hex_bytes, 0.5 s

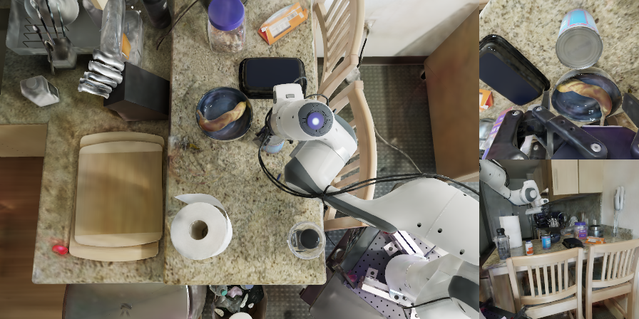R 71 1058 344, -21 94 28, -64 8 -76, 89. Camera 1253, -1 98 22, 100 1 0

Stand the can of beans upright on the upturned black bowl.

9057B68C87ED8038C400C
